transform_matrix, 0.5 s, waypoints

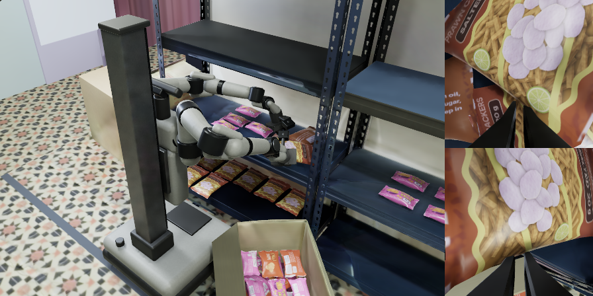R 303 -397 609, 66 17 -74, 44 -88 19, 8. L 406 -309 636, 4 -38 -93, -91 37 -19, 7. Camera -892 -1052 1592, 63 53 -56, 65 -76 0
right matrix: 0.614 0.437 0.657 0.303 0.448 -0.879 0.165 -0.397 0.650 0.193 -0.735 0.609; gripper: 0.008
left matrix: -0.412 -0.911 0.039 0.406 -0.850 0.368 -0.378 -0.309 0.330 -0.188 -0.925 0.636; gripper: 0.007

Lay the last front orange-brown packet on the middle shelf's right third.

right matrix: 0.635 0.395 0.664 0.324 0.443 -0.890 0.105 -0.416 0.633 0.228 -0.740 0.597
left matrix: -0.454 -0.891 -0.007 0.420 -0.817 0.419 -0.396 -0.328 0.356 -0.174 -0.918 0.612
